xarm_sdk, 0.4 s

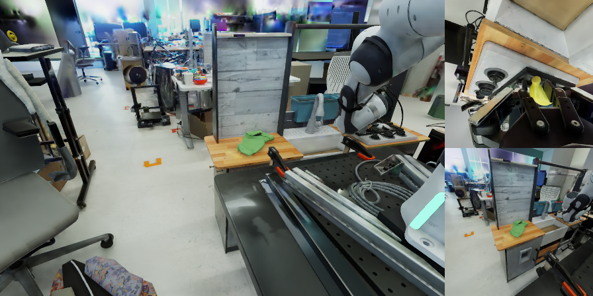R 670 -493 49, 30 -61 -74, 87 48 -5, 32. Camera -139 415 497, 85 -22 -49, -25 -97 0
arm.set_servo_cartesian([670.2, -493.2, 48.6, -176.2, 42.5, 121.6])
arm.set_gripper_position(320)

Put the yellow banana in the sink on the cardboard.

arm.set_servo_cartesian([672.9, -497.5, 41.2, -176.4, 42.4, 121.6])
arm.set_gripper_position(324)
